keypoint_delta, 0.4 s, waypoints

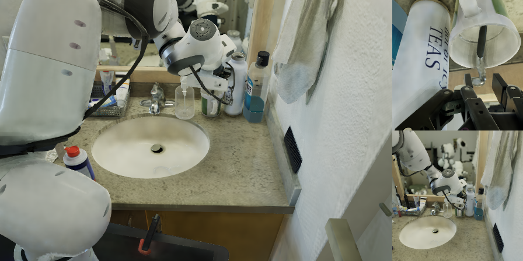R 78 562 979, 16 78 60, -97 0 26, 31. Camera 714, 1 64 77, 100 -1 0

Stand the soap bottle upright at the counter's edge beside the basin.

R413410468515534436455534453
